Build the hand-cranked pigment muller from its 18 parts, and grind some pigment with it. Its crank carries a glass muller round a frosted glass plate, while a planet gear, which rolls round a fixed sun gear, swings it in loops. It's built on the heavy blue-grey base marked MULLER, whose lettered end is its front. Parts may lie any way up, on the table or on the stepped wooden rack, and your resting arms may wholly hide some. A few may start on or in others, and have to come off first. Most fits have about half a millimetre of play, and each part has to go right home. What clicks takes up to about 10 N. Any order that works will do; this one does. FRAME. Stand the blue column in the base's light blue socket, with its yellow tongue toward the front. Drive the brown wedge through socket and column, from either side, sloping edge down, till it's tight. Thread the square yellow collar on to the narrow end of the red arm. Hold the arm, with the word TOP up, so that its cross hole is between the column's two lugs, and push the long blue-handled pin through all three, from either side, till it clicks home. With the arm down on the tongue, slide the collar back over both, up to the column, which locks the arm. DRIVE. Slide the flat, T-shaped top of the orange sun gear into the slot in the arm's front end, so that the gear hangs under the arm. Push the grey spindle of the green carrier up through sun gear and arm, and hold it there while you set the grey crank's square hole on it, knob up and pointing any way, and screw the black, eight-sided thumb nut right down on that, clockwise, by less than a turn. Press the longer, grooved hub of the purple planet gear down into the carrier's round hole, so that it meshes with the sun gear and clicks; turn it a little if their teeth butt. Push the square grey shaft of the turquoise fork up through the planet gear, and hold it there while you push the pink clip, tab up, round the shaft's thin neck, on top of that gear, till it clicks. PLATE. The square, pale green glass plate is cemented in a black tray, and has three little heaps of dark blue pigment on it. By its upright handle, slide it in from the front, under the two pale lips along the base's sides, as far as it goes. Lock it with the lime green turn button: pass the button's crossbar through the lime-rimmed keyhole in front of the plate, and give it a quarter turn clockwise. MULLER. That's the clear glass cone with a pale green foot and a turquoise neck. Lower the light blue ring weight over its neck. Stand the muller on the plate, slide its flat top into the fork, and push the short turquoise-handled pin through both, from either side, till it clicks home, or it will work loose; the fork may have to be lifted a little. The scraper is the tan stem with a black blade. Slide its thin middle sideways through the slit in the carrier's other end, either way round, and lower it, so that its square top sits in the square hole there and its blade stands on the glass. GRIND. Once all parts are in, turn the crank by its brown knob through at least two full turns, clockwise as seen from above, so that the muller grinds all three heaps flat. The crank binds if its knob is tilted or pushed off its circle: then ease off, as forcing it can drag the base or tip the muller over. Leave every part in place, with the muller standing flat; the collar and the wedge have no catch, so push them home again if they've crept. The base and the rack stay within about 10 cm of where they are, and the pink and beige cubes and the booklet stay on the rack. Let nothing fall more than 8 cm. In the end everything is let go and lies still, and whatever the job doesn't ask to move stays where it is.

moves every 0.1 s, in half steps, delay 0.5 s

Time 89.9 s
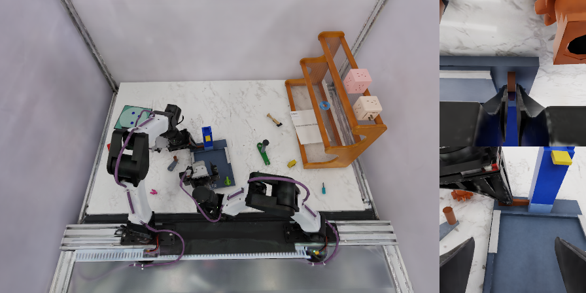C561 R477719352482505598598492518085 L470735378526596503484501599008

L509500504
L509500504
L509500504
L508500503
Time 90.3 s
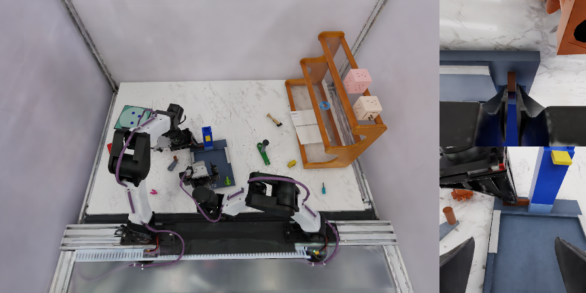C561 R477719352482505598598492518085 L472735379526596503484501599008

L505500503
L505500503
L502500504
hold
hold
